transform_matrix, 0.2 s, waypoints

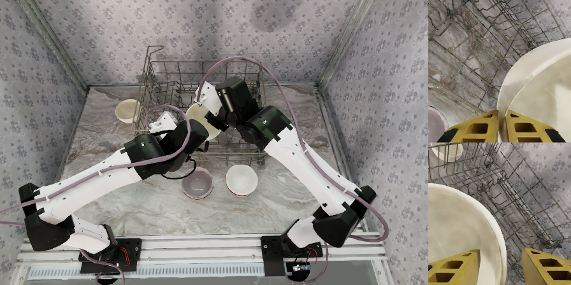R 339 -54 339, 72 37 -58, 67 -60 45, 34. L 276 17 286, 76 -17 -63, 38 -67 64, 3. Camera -119 -48 902, 51 0 -86, -2 -100 -1
right matrix: 0.182 0.666 0.723 0.339 0.710 -0.598 0.372 -0.054 0.681 0.445 -0.582 0.339; gripper: 0.034
left matrix: 0.529 0.378 0.760 0.276 0.724 -0.667 -0.173 0.017 0.442 0.642 -0.627 0.286; gripper: 0.003

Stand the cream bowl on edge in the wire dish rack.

right matrix: 0.177 0.666 0.724 0.341 0.708 -0.598 0.377 -0.052 0.684 0.446 -0.577 0.340
left matrix: 0.537 0.381 0.753 0.276 0.720 -0.672 -0.173 0.017 0.440 0.635 -0.635 0.287; gripper: 0.000
